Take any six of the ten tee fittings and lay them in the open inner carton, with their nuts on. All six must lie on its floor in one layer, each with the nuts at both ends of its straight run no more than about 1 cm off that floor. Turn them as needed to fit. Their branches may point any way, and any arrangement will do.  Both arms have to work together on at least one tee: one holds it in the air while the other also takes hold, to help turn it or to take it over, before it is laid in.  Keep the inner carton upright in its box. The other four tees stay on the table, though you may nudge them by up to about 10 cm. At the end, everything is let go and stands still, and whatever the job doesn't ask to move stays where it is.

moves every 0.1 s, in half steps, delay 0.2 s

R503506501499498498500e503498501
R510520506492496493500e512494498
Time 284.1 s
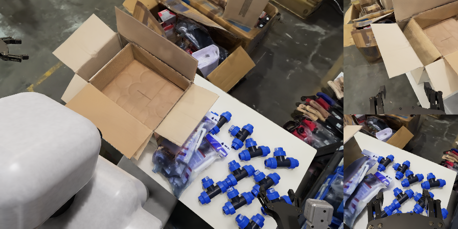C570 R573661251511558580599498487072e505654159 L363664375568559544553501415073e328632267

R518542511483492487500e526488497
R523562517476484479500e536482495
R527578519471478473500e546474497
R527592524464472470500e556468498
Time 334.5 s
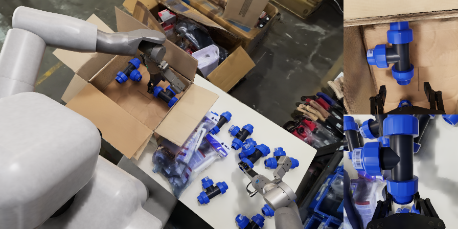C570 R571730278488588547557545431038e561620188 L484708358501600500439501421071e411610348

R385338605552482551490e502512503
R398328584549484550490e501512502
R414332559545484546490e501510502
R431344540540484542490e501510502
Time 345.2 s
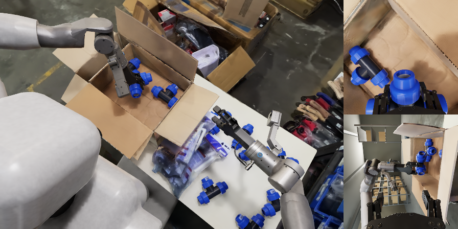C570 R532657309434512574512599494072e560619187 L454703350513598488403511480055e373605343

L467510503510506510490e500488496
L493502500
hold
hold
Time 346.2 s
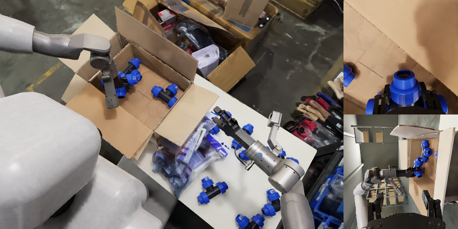C570 R534662309436517575516598491072e560619187 L444707352502600500401502485055e372601342

R575658471461518467500e502506503
R588672452454522464500e502506503
R599676432449522460500e502506503
R609674408445522460500e503506505
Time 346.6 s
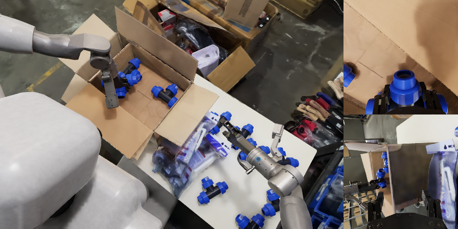C570 R548690305453548574533587464072e560620188 L444707352502600500401502485055e372601342

R617662387443524461500e503506505
R620646367442524459500e503506505
R616624353442522459500e503506505
R607600345444520463500e503504505
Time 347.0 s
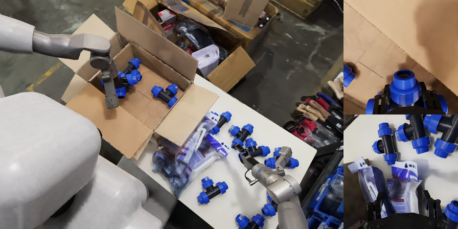C570 R571724284485584552545553428072e561621188 L444707352502600500401502485055e372601342

R599572347448520465500e503504505
R588550355452518468500e503504505
R572532372457514474500e503504505
R554518393465512479500e502504503
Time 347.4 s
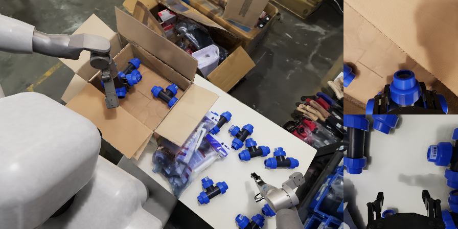C570 R594743253515598515541508409072e561622189 L444707352502600500401502485055e372601342

R541508419474510483500e501502502
R522504453485504490500e501502502
R507502480494500497500e500500500
R503502494
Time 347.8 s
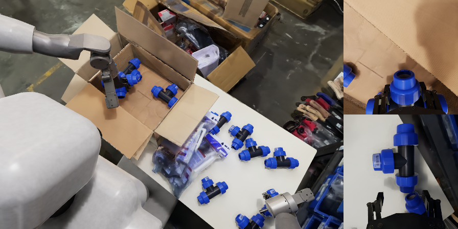C570 R604746233529595492533482407072e561623190 L444707352502600500401502485055e372601342

R502502496
R501502497
hold
hold
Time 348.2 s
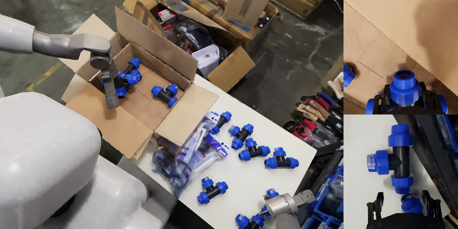C570 R605746232530595491533481408072e561623190 L444707352502600500401502485055e372601342

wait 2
R501508495 L493506504
R503516494 L486512508
R504520495 L486520508499498503490
R505520497 L489524504e493528504
R505520497 L492524502501500502490e494532506
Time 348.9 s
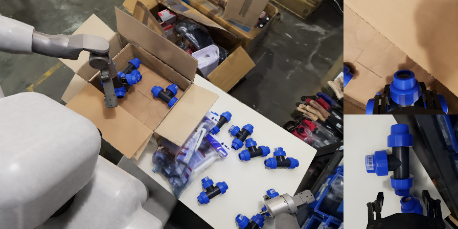C570 R605748232530595490533480408072e561624191 L442708353502600500401502486055e371602342

R504520495 L495526499
R504520495 L497526499
R505520497 L498526501
R505520497 L498526501
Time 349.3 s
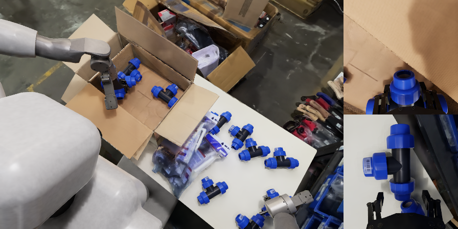C570 R606751231530595490533480408072e562626192 L441713354501600500401501486055e371606343

R505520497 L498526501e500526504
R504520495 L497526499e500530504
R504520495 L498526497
R505520497 L499526498
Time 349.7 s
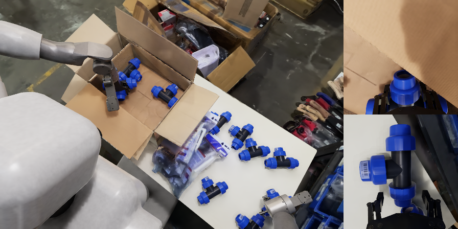C570 R608755231530595490533480408072e562629194 L441718354501600501401501486055e372609344

R505520497 L500526500
R505520497 L497522499
R504520495 L498516501
R502512496500498500460 L498508501501498502514e497516499
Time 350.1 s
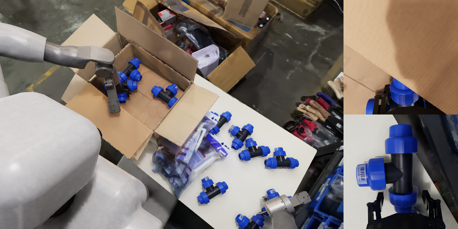C570 R609759231530595490533480408072e562631196 L441723354501600500401501486055e373612344

R501504497500498500460 L498504501501498502509e495514499
R499500498500500500460 L497502499500498500506
R499500498500500500460
R499500498500500500460
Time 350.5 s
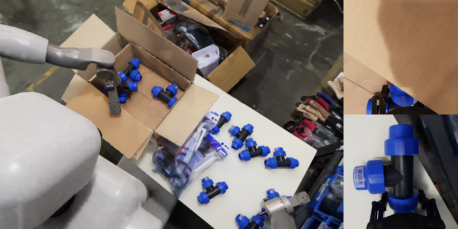C570 R609761230530595491534480408056e562633197 L441724354500600501401500486063e373614345

R499500498500500500460
R499490498 L499492498
R500480500 L499482498
R503474501 L501476502
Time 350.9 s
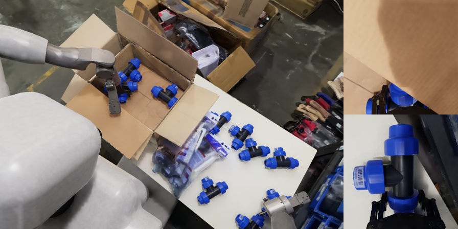C570 R609761230530595491534480408056e562632197 L441724354500600501401500485063e373614344

R506472506 L502474503
R504470507 L503476501
R504470507 L503476501
R504470507 L502476499
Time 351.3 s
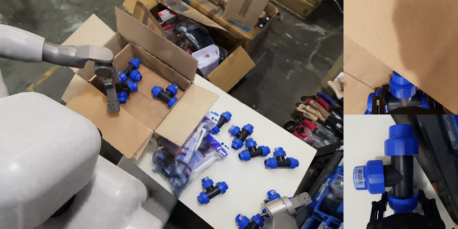C570 R609756229530595490534479408056e562629195 L441720354500600501401500485063e371613344

R506470506 L501474502
R506470506 L501474502500500500509
R505470509 L503474501500500500509
R505472509 L502476499499500498507
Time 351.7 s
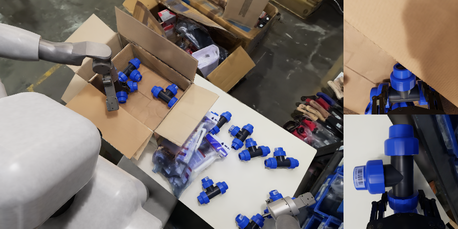C570 R609751229530595490534479408056e562626192 L441715354500600501401500485064e370611343

R504472507 L501476502
R506470506 L501476502e500478496
R506470506 L503474501e502474496
R506480506 L501484502
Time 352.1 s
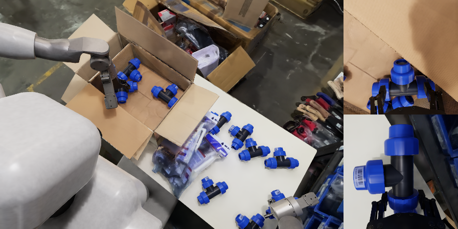C570 R609747229530595490534479408056e561623190 L441710354500600500401500485071e369609342

R504490507 L500494500
R504494507
R504496507
R503496505
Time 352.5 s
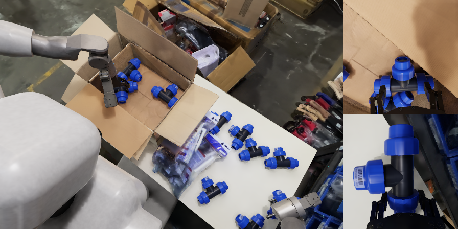C570 R609744229530595490534480408056e561622189 L441708354501600500401501485072e369607342

R503496505
R503496505
R504498502
hold
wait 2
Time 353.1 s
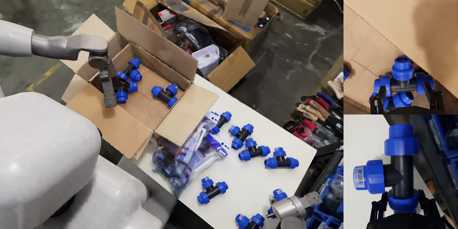C570 R609743230530595490534480408056e561621189 L441708354500600500401500485072e369606342

hold
R498498508504500502490e500500500
R488496532510496506490e500498500
R478492563518492511490e500498500
R462486595527488515490e501500502
R450472623536484519490e500498500
R435456645542480525490e501498502
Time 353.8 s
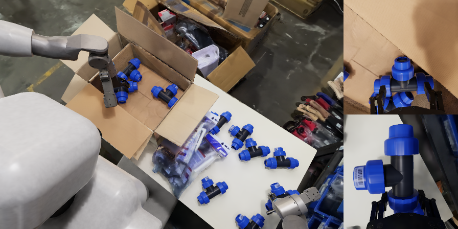C570 R606742239525597501538491408056e561621189 L441708354500600500401500485072e369606342

R425436656546478529490e501498502
R413412662552476530490e501496502
R400388660553474532490e500496500
R392366649554472534490e500496500
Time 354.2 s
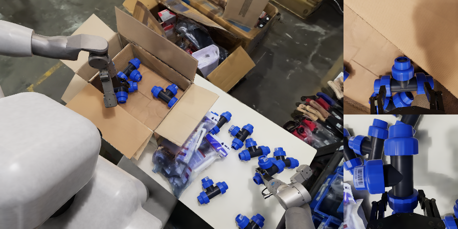C570 R592732269504594533549527417056e561621189 L441708354500600500401500485072e369606342

R388344635555472536490e500496500
R387332613553470536490e500496500
R388320589552468535490e500496500
R393318566548470532490e500496500
